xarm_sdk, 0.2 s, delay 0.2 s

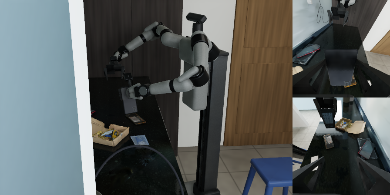R 395 -321 204, 21 80 -57, 96 -27 -2, 90. L 388 -53 190, -12 -94 -34, -99 9 9, 76. Camera 935 1691 827, -33 -88 -34, -94 35 0
right.set_servo_cartesian([394.7, -321.2, 203.5, -178.0, -55.5, 73.0])
right.set_gripper_position(847)
left.set_servo_cartesian([388.1, -53.2, 190.3, 165.4, -69.7, -81.5])
left.set_gripper_position(715)

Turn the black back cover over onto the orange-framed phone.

right.set_servo_cartesian([395.4, -333.6, 206.4, -179.1, -55.0, 73.7])
right.set_gripper_position(850)
left.set_servo_cartesian([372.0, -75.2, 156.3, 173.9, -45.8, -86.4])
left.set_gripper_position(673)
